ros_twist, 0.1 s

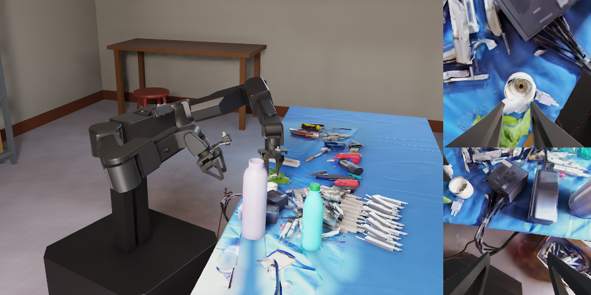R 551 -80 133, 54 28 -79, 46 -89 0, 67. L 630 137 76, 12 -15 -98, -77 -64 0, 31. Base. Camera 1449 -1362 798, -54 77 -34, 82 57 0

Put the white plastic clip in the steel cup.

right_twist: {linear: {x: 0.000, y: 0.000, z: 0.000}, angular: {x: 0.00, y: 0.00, z: 0.00}}
right_gripper: {position: 0.068}
left_twist: {linear: {x: 0.003, y: 0.001, z: -0.037}, angular: {x: 0.00, y: 0.00, z: 0.00}}
left_gripper: {position: 0.025}
cmd_vel: {linear: {x: 0.000, y: 0.000}, angular: {z: 0.00}}
